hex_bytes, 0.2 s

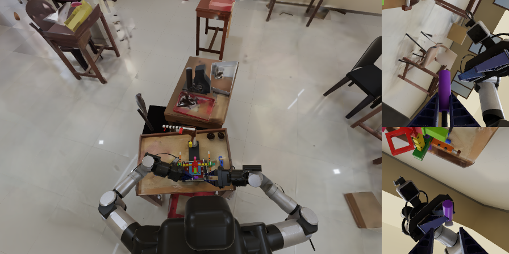R 66 1064 266, -88 44 16, 6 45 -89, 30. L -10 1079 266, 94 30 -16, 34 -87 35, 13. Camera 1338, -2 87 50, 100 2 0

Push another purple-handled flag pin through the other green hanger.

800800800800800800B5A80A8328097E98077BCFFF
